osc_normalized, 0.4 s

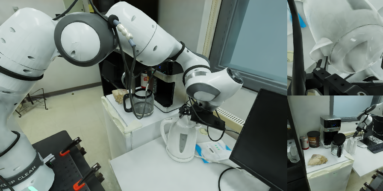R 669 -225 104, 13 45 -88, -62 74 28, 88. Camera 110 -490 576, 59 64 -50, 74 -68 0

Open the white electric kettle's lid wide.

[-0.010, 0.021, 0.006, 0.000, 0.000, 0.000, -1.00]
